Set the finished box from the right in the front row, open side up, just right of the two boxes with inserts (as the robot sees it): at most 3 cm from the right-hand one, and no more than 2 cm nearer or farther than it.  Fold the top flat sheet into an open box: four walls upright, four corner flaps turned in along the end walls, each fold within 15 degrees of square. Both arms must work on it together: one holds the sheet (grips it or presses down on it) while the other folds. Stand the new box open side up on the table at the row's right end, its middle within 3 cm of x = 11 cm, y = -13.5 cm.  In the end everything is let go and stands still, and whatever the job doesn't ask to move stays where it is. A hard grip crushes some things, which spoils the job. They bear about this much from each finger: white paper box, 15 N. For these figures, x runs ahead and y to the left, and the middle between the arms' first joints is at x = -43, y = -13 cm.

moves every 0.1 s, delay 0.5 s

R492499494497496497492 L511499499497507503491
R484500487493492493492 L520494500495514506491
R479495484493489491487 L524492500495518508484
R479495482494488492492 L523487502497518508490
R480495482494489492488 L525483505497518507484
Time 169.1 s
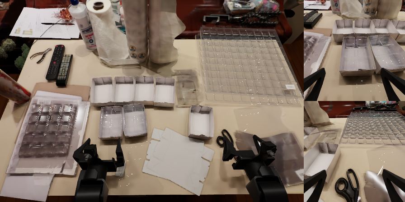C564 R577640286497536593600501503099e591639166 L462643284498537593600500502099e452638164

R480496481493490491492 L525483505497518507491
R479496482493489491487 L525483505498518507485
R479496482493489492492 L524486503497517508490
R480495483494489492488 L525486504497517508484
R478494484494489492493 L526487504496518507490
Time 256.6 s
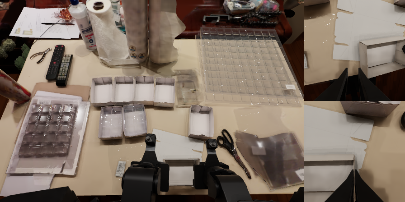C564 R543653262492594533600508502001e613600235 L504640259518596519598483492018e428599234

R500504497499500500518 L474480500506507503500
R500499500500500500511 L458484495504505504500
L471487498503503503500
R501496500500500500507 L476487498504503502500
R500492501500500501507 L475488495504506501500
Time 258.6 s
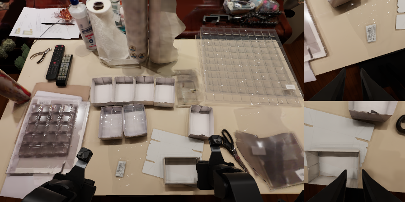C564 R542643263488595530599512503028e614596237 L457633250507597523595501469026e390568206

R523497542500507496500
R521496539500506496500
R516495528501505497500
R510497520500503498500
R507499518499502498500
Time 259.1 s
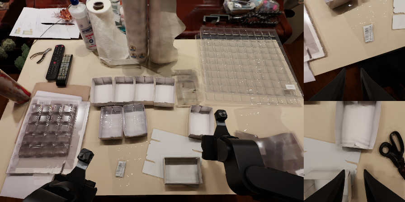C564 R550641280494596528600507497033e616590240 L459632249508597523595500467026e390568206

R509497521500503498500
R509496519
R507496515
R506496513501502499500e498491505
R505495512e497490506
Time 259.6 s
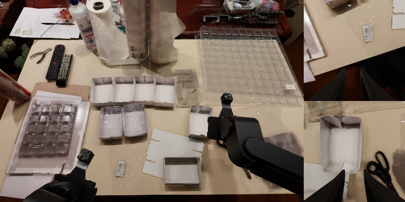C564 R557642293501596527600502490033e616587242 L459632249508597523595500467026e390568206

R506493513501501497500
R506499509
R504500508
R504498506
R503497504
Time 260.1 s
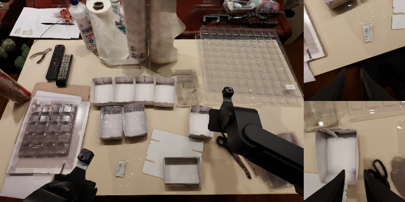C564 R559642299501597526599502487033e614585244 L459632249508597523595500467026e390568206

R502496503
R501496503
R501496502
R502496502
R501497502
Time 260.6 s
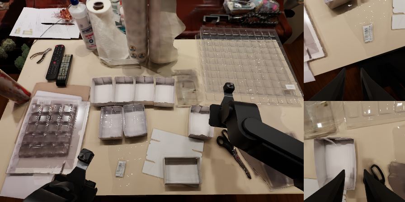C564 R561643302503597526599501486033e614583245 L459632249508597523595500467026e390568206

R501498502
hold
hold
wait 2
R501510501
R501518501
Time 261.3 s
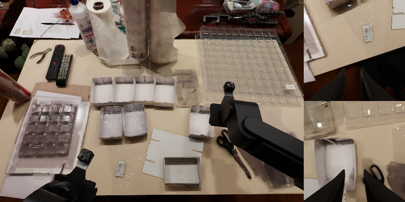C564 R561642302503597526599500486033e613583245 L459632249508597523595500467026e390568206

R501521498
R501522495
R500516497
R500513498
R499513497
R500513497
R500512497
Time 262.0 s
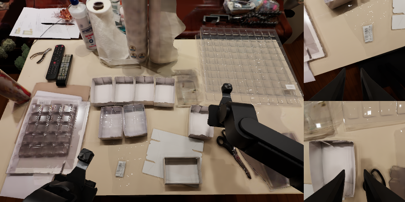C564 R561647303504596527599499487033e612585245 L459632249508597524595500467026e390568206

R500511497499500501487
R499511496499500501487
R499508496499501501477
R499506496499501501486
R499504497499501501495
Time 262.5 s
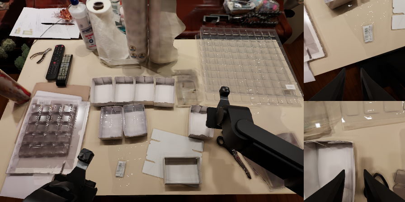C564 R561651304504596527599499487033e612588244 L459632249508597524595500467026e390568206

R499504497
R499504497
R499504497
R499504497
R500503497
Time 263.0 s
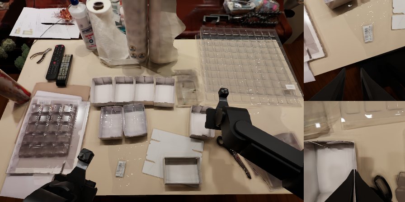C564 R561653304504596527599499487002e611589243 L459632249508597524595500467026e390568206

R500503497
R500503497
R500503498
R500503498
R500502499
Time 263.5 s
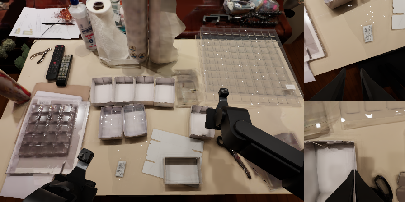C564 R561653304504596527599500487002e611590243 L459632249508597524595500467026e390568206

R500502498
R500502499
R500502499
R500501499
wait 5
R500497499
R500492499
R495483500500498500500
R492474503501496500500
R479473508502492500500
R469473515504489500500
R473481512503491500500
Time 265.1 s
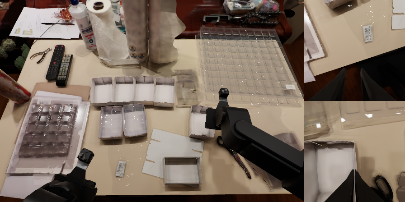C564 R561653303504596526599500486002e611590243 L459632249508597524595500467026e390568206

R472487511503492500500
R473490512503491499500
R477489514503492499500
R469486513503492500500
R469487513503492499500
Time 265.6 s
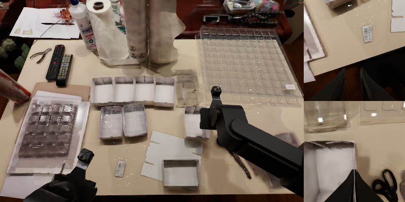C564 R552649302500597524600501496002e608587246 L459632249508597524595500467026e390568206

R473488513503494499500
R475489511503497499500
R480490511
R482490510502499499500
R484489510
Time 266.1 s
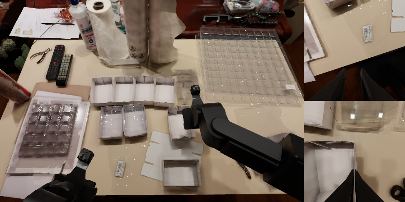C564 R538649303496597524599501511002e599586250 L459632249508597524595500467026e390568206

R493489511503500500500
R496492511503500500500
R498495510
R496497508
R494496507
